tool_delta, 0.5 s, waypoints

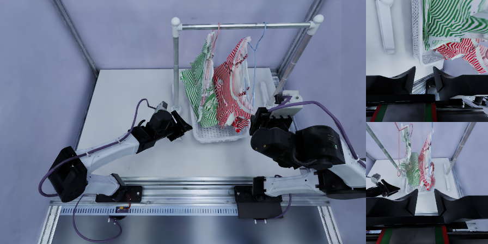R 236 542 335, -2 28 96, 100 2 2, 48. L -6 784 424, 55 57 61, 67 -74 9, 51. Camera 951, -2 86 51, 100 2 0

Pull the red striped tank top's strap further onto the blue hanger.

R474505513502496495493 L500500500500500500501
